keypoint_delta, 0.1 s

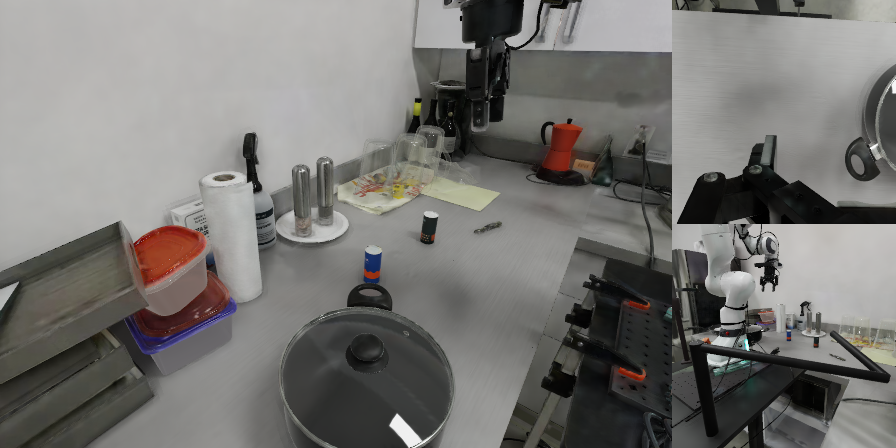R 225 113 519, 14 98 -12, -59 -2 -81, 82. Camera 523, 0 48 88, 100 -1 0

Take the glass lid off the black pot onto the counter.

R483524475495502508493501499
